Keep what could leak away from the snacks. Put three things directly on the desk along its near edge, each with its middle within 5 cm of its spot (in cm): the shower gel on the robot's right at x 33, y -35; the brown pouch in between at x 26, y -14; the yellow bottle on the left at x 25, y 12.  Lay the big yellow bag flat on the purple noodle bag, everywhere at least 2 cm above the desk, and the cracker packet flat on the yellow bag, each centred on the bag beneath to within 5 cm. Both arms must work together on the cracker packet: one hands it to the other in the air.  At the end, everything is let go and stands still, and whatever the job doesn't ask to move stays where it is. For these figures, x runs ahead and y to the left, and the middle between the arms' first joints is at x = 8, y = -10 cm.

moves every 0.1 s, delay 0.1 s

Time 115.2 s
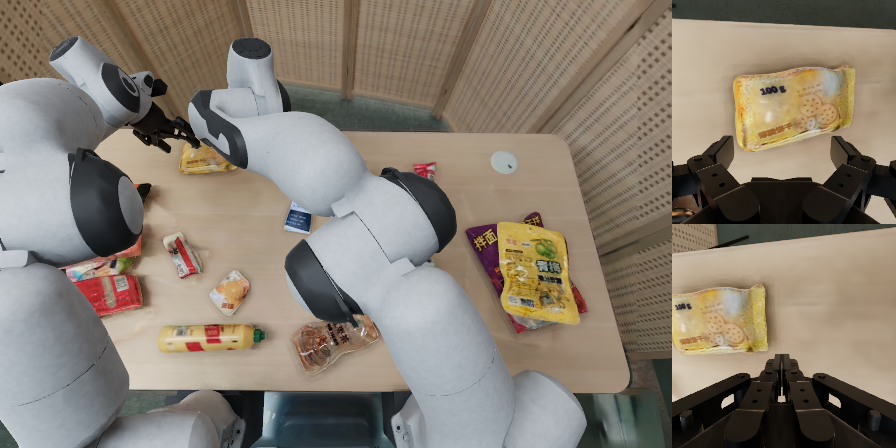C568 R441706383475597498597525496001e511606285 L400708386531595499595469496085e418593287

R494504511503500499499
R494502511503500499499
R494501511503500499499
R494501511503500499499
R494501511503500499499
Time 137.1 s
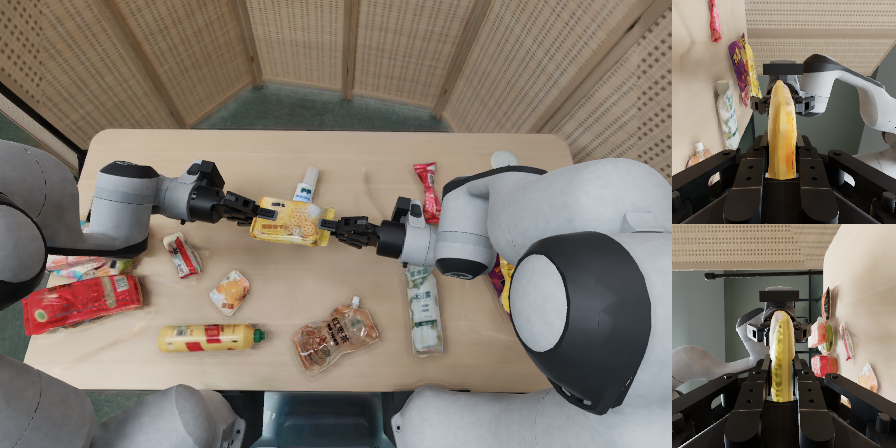C568 R494676319402500519500600499016e561566260 L469676324598502481502400500018e409576268

L500499500500500499540
L499502501500500501533
L499504502501499501524
R497497499 L498505503501499502516
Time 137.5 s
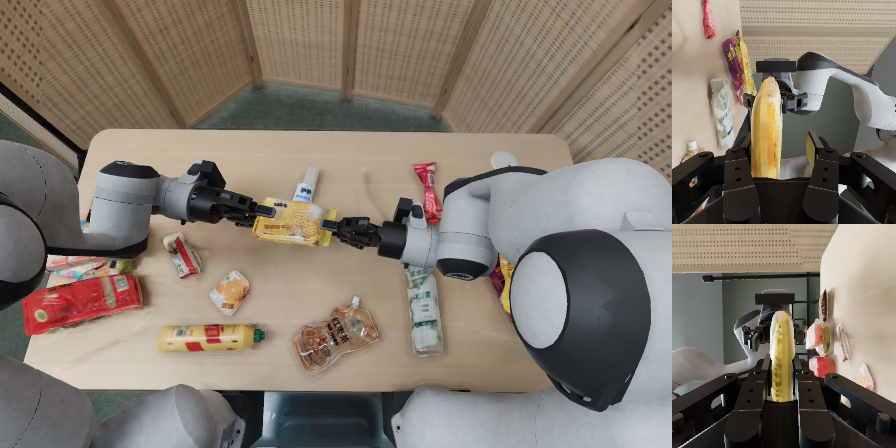C568 R495678320402501520501600499016e561566261 L469674323598500480500400500048e409576268

R496494499 L499505503501499502508
R496493499 L499506502
R496493499 L500506502
R496493499 L501506502
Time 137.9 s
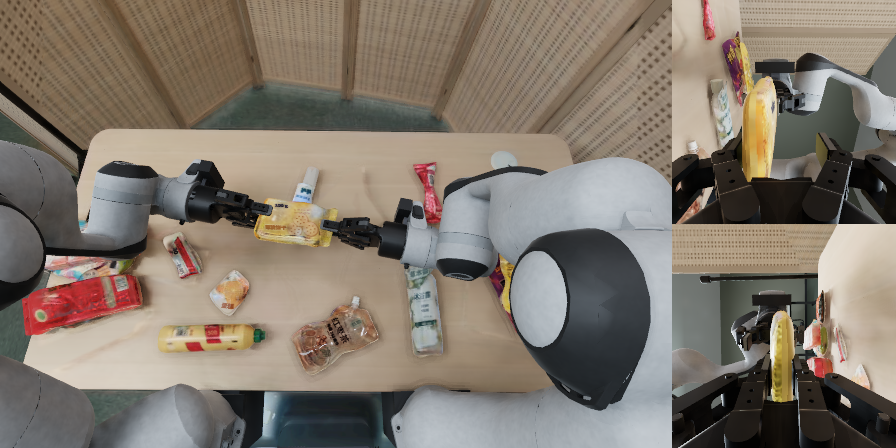C568 R495678320402502520502600499016e561567261 L469674323598500481500400500060e409576268

R496493499 L501505502
R498494499 L501504501
R499496499 L501503500
R500498499 L502502500
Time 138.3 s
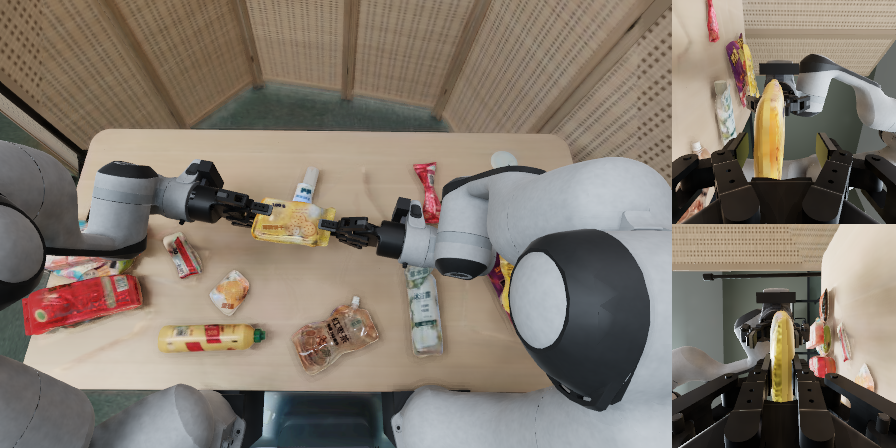C568 R494677320402500519500600500016e561567261 L469675324598502482502400500060e409576268

R509499498 L492501501500500500507
R518499496 L482501503500501500507
R532499493 L470500506500501500516
R545499491 L461500507500501500511
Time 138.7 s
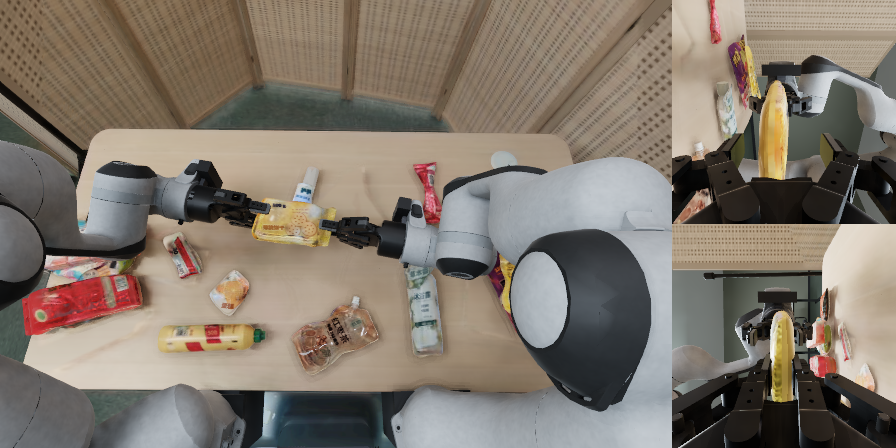C568 R496677319402500519500600500016e562566260 L466676325598503483503400500070e408576268

R547499491 L460498506500502499508
R549500489 L465498504499503498507
R548500488 L471498502498503497506
R549501487 L475499502498504497506
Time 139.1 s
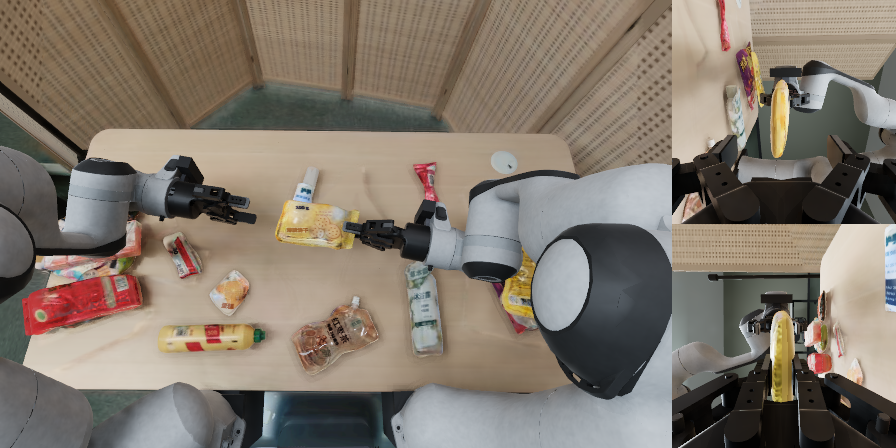C568 R510677318402500519501600501016e567566259 L457675327599505484505400498085e406576267

R538500490 L481500501497504497500
R539501491 L486500500497504497500
R541501492499499499490 L490500498497504497500
R546502491 L493499497497504497500
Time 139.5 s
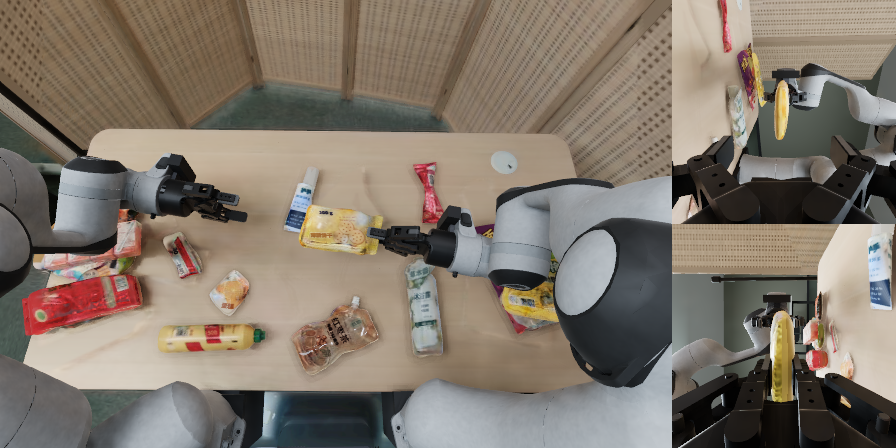C568 R521677315402501519501600501016e571567258 L453675328599504484504400498085e404577268

R539502494 L493499497498503497500
R541503494 L493499497498503498500
R542504493497499500490 L493499497498503498500
R547506492497499500490 L494499498498503498500
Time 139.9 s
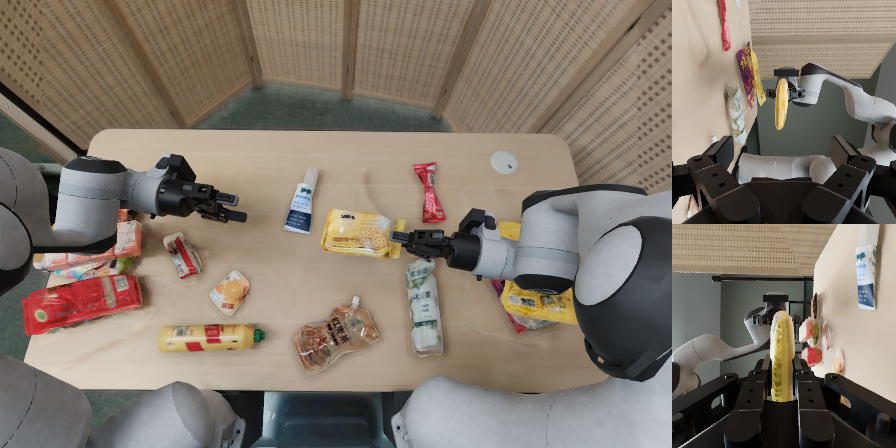C568 R531677313402503520503600502016e574567256 L453675327599504483503400498085e404578268

R539506494497499501490 L496500499498502498500
R541507495497500502490 L498500500
R543507494497499502490
R548508492497499501490
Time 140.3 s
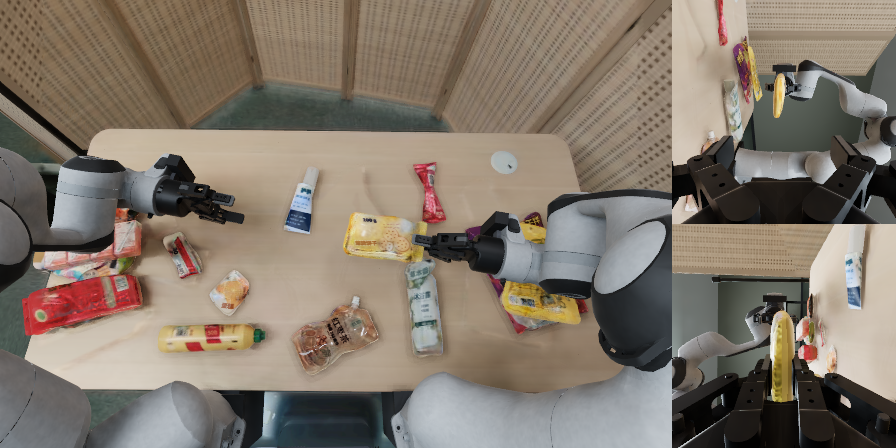C568 R544677311402504520504600502016e578568256 L452675327598501481501400500085e403579269

R540508494497499501490
R542508494497499501490
R543508493497499502490
R548508492497499502490
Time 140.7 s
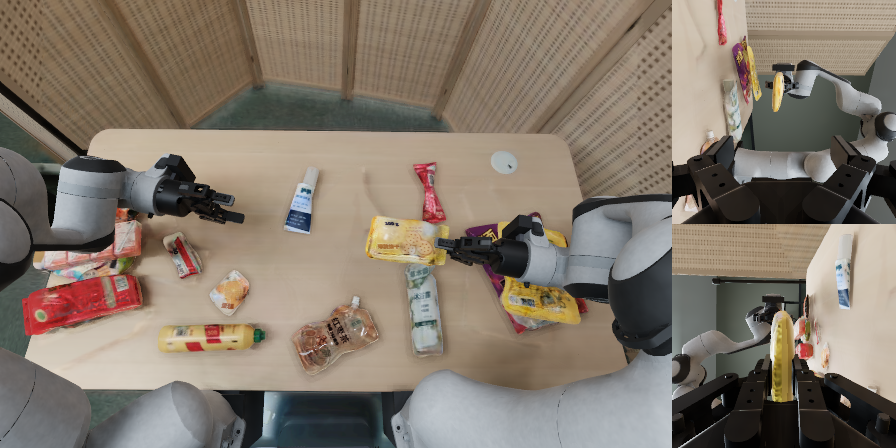C568 R554678310402505520506600502016e582569256 L452675327598501481501400500085e402580269

R540508493497499502490
R543508492497499502490
R544509492497499501490
R549509491497498501490
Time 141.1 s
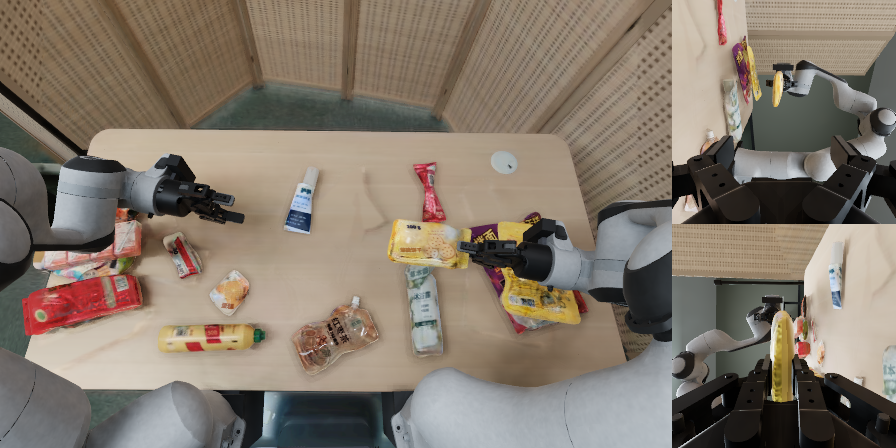C568 R567679308402505520506600502016e587572257 L452675327598501481501400500085e402580269

R540508493497499501490
R542508492497499502490
R544509491497498502490
R549510490497498502490
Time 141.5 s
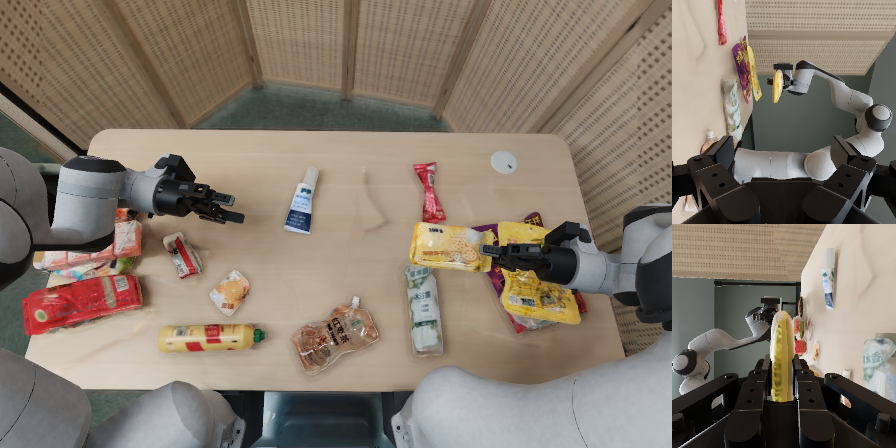C568 R579679307402506520507600502016e592575258 L452675327598501481501400500085e402579269

R541510492497498501490
R543510492496499501490
R545510491496499501490
R550510490497498502490
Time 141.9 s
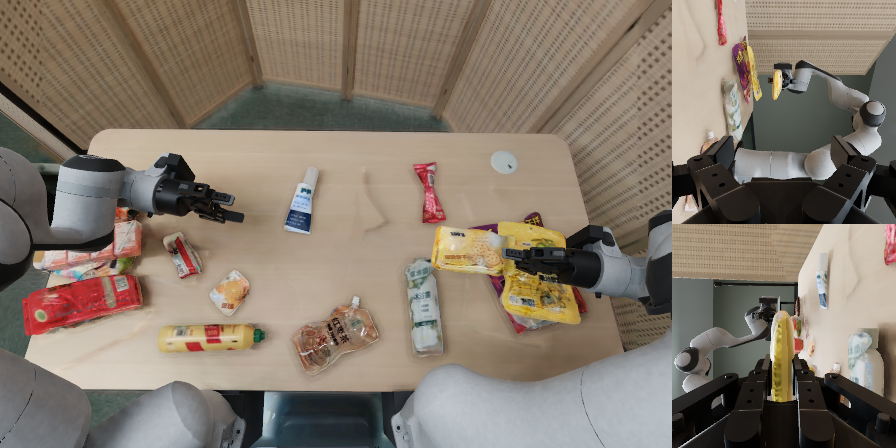C568 R590680306402508520508600501016e597578259 L452675327598501481501400500085e403579269

R541509491497498502490
R543510491497498502490
R545511490497498502490
R550511490497498501490
